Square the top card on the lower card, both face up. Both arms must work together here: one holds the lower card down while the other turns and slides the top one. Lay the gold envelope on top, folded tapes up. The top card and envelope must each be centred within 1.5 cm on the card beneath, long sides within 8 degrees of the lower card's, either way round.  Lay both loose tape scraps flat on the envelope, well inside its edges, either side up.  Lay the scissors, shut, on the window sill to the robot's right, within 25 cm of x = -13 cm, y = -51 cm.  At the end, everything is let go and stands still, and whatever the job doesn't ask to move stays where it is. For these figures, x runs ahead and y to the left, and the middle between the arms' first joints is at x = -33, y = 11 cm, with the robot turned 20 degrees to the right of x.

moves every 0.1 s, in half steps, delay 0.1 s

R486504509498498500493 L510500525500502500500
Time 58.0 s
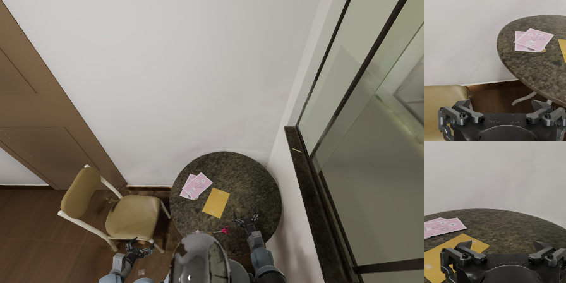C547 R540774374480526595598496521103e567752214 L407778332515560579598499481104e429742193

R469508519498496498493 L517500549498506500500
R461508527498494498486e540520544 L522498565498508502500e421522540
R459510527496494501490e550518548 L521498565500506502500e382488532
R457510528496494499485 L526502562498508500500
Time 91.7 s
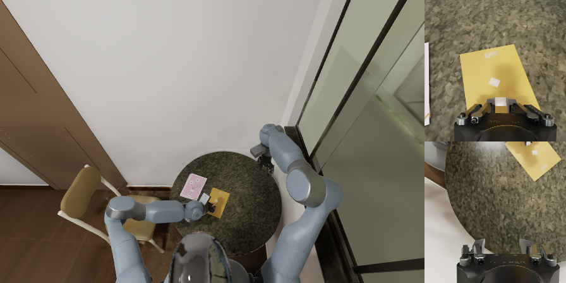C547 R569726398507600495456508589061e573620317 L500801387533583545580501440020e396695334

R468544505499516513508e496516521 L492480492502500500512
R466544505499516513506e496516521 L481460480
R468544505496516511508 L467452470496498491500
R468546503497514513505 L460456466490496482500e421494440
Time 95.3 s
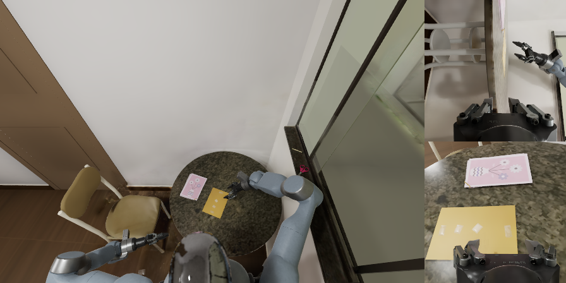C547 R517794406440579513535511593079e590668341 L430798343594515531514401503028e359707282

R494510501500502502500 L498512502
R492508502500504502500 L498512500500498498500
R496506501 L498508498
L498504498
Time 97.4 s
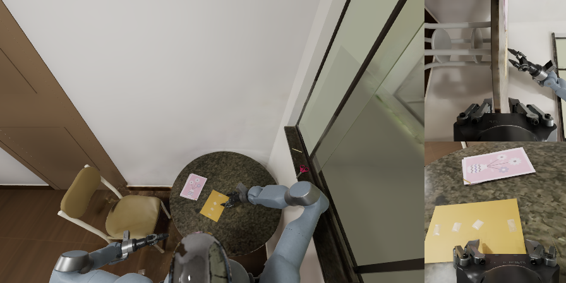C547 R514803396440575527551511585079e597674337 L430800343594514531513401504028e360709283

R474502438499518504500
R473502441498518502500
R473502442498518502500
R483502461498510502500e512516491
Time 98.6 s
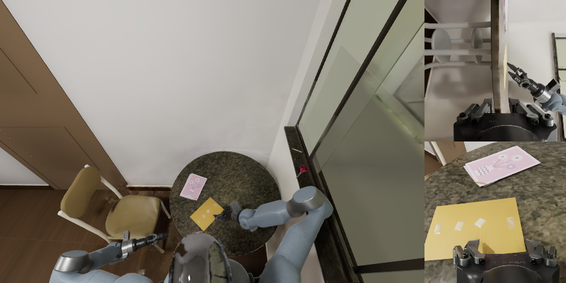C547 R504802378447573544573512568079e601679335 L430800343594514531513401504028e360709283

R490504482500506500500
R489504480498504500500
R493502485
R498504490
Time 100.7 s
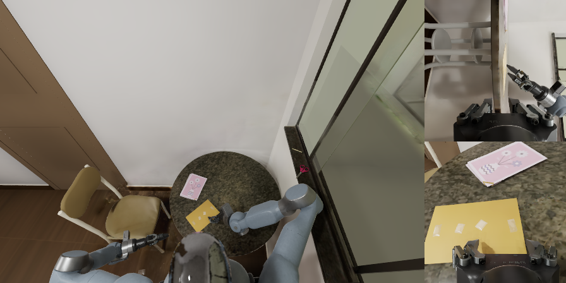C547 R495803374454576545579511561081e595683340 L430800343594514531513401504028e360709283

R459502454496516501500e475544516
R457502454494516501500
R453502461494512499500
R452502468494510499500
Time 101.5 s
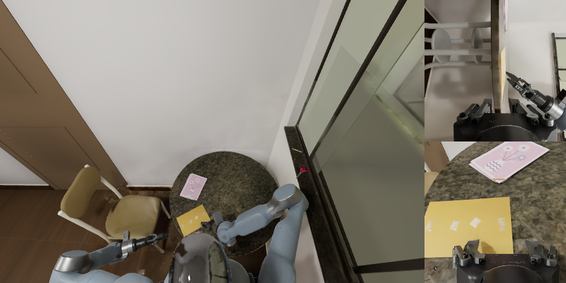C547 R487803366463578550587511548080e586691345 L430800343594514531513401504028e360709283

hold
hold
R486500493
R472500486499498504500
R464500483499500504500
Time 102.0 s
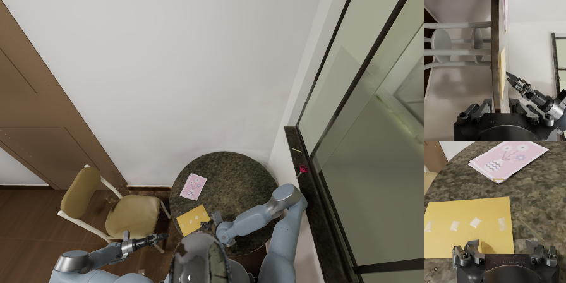C547 R485803366463578550587511548080e585692346 L430800343594514531513401504028e360709283

R466500487
R463500482498508502500
R466500483498514502500e463540510
R474500485498506502500e479528505
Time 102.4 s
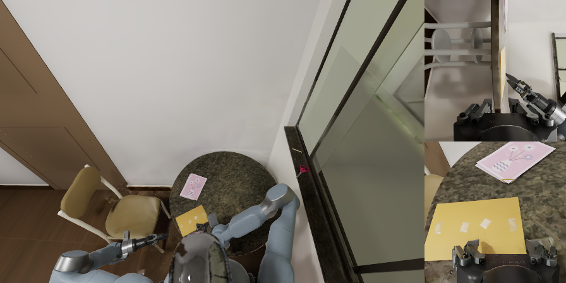C547 R479803363464578552589512544080e579696348 L430800343594514531513401504028e360709283

R479500486500506502500
R480502486500510500500
R476502483498508500500
R486500491
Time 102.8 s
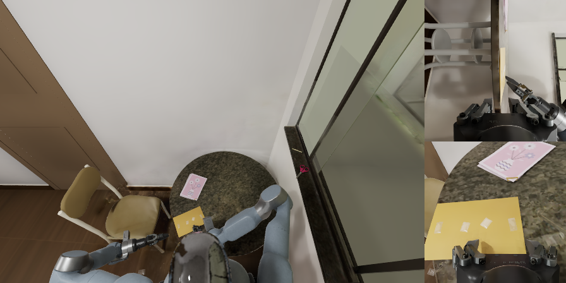C547 R475803360467578554591512539081e573700349 L430800343594514531513401504028e360709283

R488500492498504502500
R488500492500508502500
R483500489500508500500
R481500488498506500500
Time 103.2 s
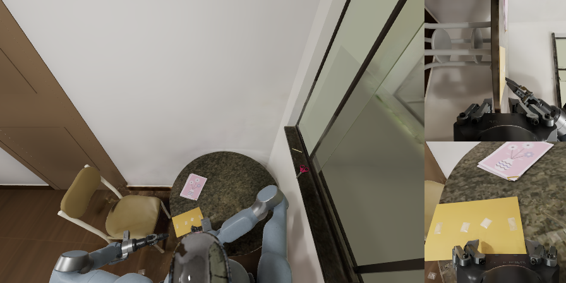C547 R474803359469577555593512535081e570703350 L430800343594514531513401504028e360709283

R484500491e489522498
R491500496e499518496
hold
hold
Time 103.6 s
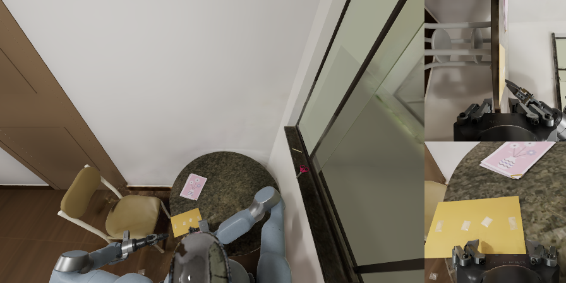C547 R471802358470578555593512533081e568705350 L430800343594514531513401504028e360709283

hold
R505480503 L510500506
R511460506 L517502513500496500500
R528450516495500495500 L521502514
R540454522487496488500 L523502511500496498500
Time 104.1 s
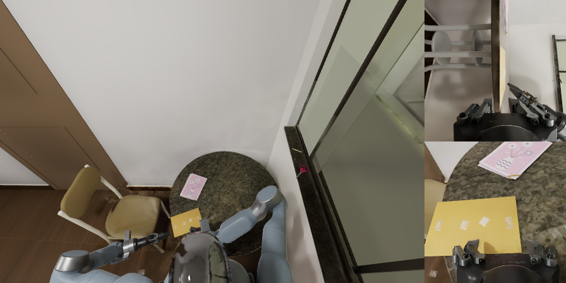C547 R474800357472580553594511533080e571702349 L432800344593514533513401504028e361709284

R545460529485494487500 L521502510
R546464531485494487500 L522502505
R550468532483494487500e555458480 L520502506
R551466536485494487500e551464479 L522502505
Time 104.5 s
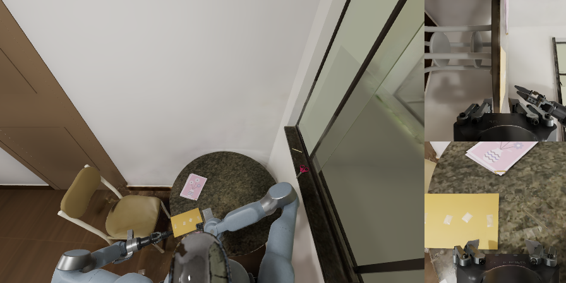C547 R485795359479590539592505538080e581692347 L435801346593513535513401505028e361710285

R547470535487496488500 L520502506
R538472533487496488500 L520500506
R520480526495498495500 L513500503500500500472e500506492
R501484522 L506498501500500500472e498504490
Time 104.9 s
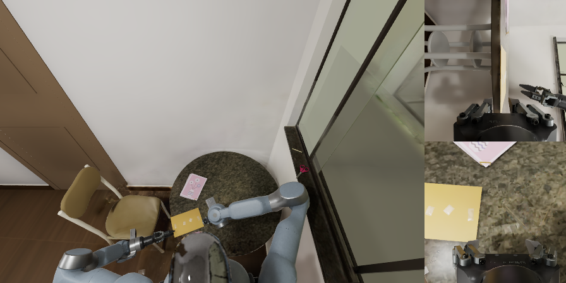C547 R495791362487595527591501542080e588686344 L439801348593513535513401504023e362711285

R496492509 L500500498500500500483
R495492507
R496492509 L499502496
R496492509 L500504498
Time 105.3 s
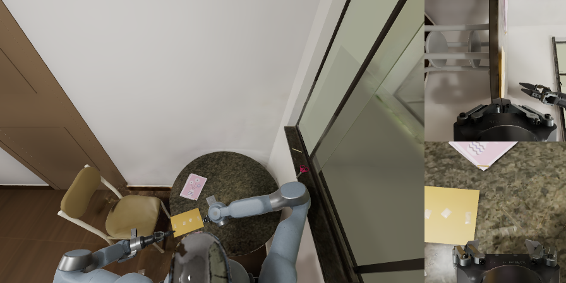C547 R495791364487595527591501542080e588685344 L439801348593513535512401504002e361711284

R497474507 L500492498
R497458505 L500482498
R499436504 L500460500
R500422502 L502444502
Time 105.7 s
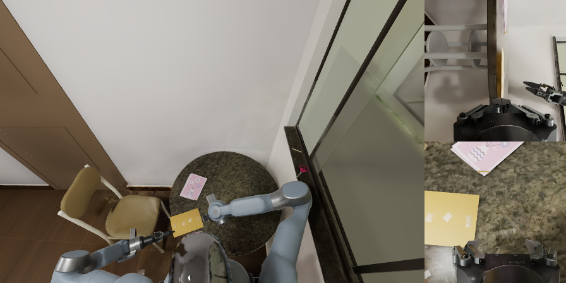C547 R495785364486595528591501541080e589682343 L439799347593514534513401505002e360709283

R497430505e514484491 L503438503
R497446505e511494494 L507440503
R500474498 L507462503
R500490502 L505482503
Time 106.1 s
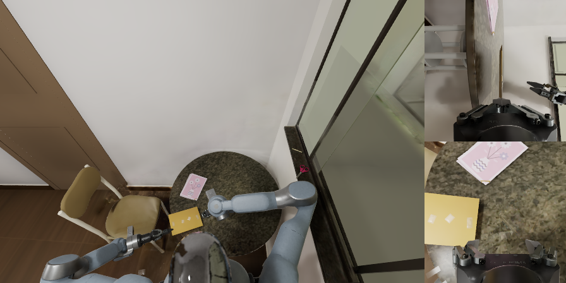C547 R495773364486595528591501541080e592678341 L439789348593514535513401505001e358703278

L504494501
L502494502
L502494502
L500496502
hold
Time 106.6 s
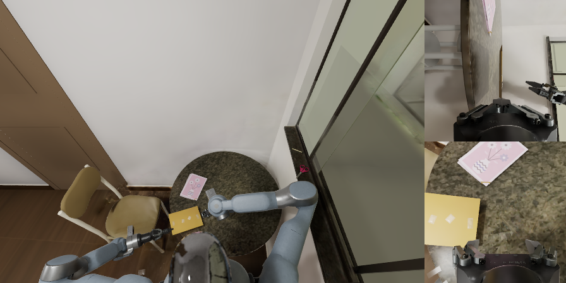C547 R495772364486595528591501542080e592678341 L439788348593514534513401504002e357702277

hold
L511496524498490500499
L521496547498478500499
L531492557498474500499
L533496556496474501499
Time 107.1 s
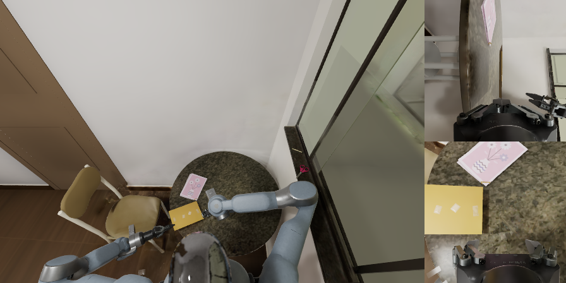C547 R495772364486595528591501541080e592678341 L441788355588515544513401507002e357702277

L535492556498474502499
L537494555498474502499
L539492557498472500499
L539494557496472501499
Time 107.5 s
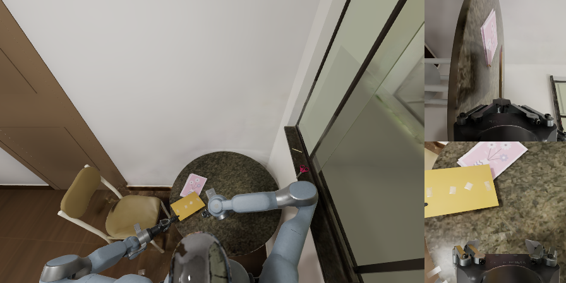C547 R495772364486595528591501541080e592678341 L447787368577518562514402511002e358703277

L539494555496474501499
L537494557498474500499e511536512
L537496557498474500499e515544513
L535496556498472498499
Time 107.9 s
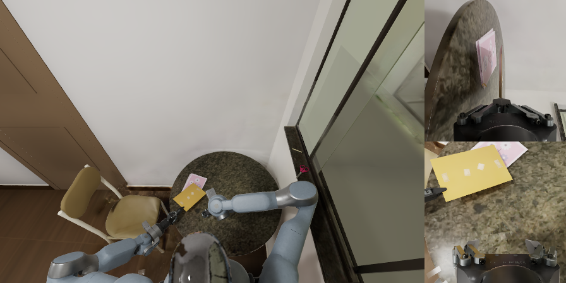C547 R495772365486595528591501541080e592678341 L453786382562520576513402516002e360708281

L535496556498472500499
L535496558496472501499
L535496558496472501499e533566519
L535496558498472500499e540578514
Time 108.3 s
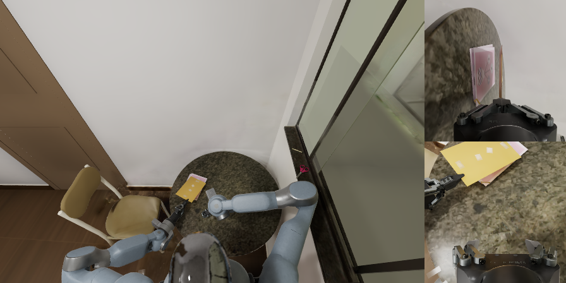C547 R495772365486595528591501541080e592678341 L459785395543522587510402520002e365717288

L524510542498478500499
L517522529498484500499
L500532518498490500499e525546490
L503532505e517544474
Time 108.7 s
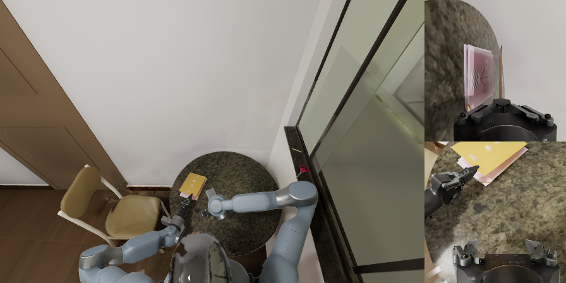C547 R495772365486595528591501541080e592678341 L464786403531523592507403521002e372729291

L491532498491498504514
L497522497485500505511
L498512498483500506509e497504488
L499522496479500507500e502514483
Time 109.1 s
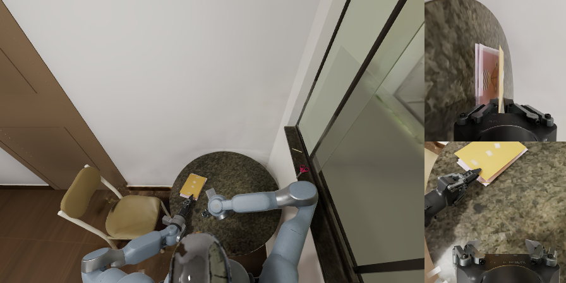C547 R495772365486595528591501541080e592678341 L464792404529530591510405529011e373733289

L501526494479500505500
L503520497482500504500
L500512492488500503500e504512489
L497508484493500504500e503516475
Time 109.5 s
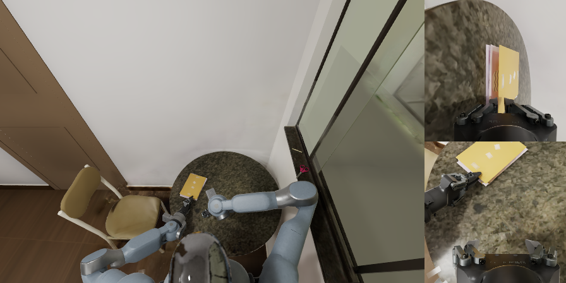C547 R495772365486595528591501541080e592678341 L463796403528544586514410541012e373733288

L494510473
L494502471
L487486462
L488470454e481492451
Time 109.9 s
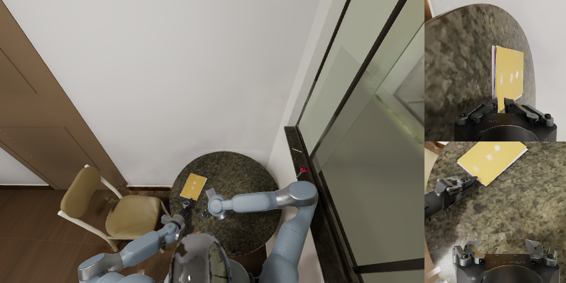C547 R495772365486595528591501541080e592678341 L461797398527546584515411544012e371734283

L490440453500500498516e476484446
L492418453497500497516
L495414468500500498523
L503426477502502500515e486482474
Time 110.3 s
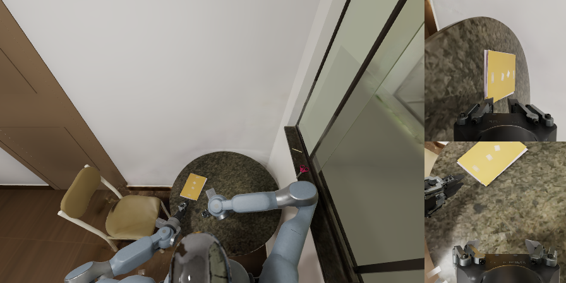C547 R495772365486595528591501541080e592678341 L458785390527547584515412545028e366729275

L504460489502502500509e496500480
L503490493
L501504496
L500504498
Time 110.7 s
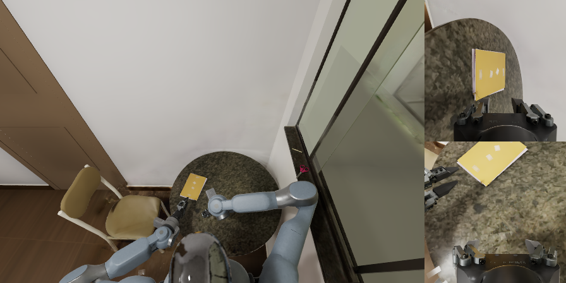C547 R495772365486595528591501541080e592678341 L458777388528546584515411543039e365727272

L500504498
hold
hold
hold
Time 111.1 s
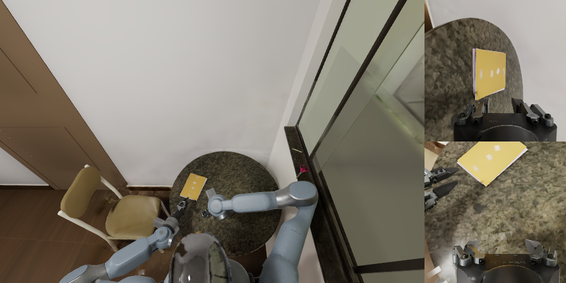C547 R495772365486595528591501541080e592678341 L459777388528546584515411544039e365727272

hold
hold
hold
hold
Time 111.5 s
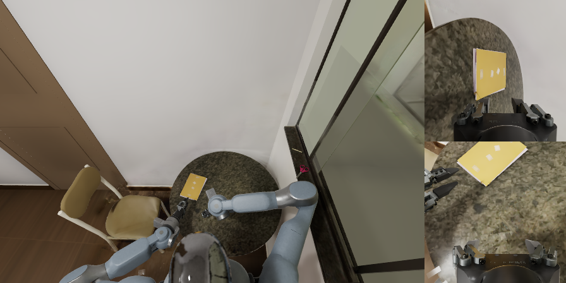C547 R495772365486595528591501541080e592678341 L459777388528546584515411544039e365727272

hold
hold
hold
hold
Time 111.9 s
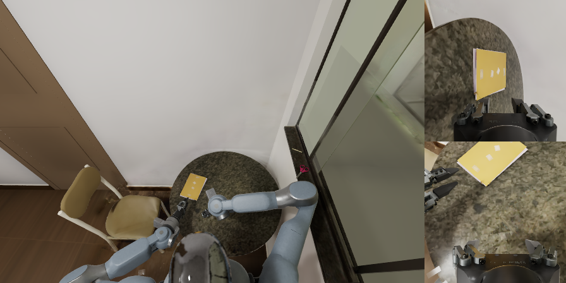C547 R495772365486595528591501541080e592678341 L458777388528546584515411544039e365727272

done
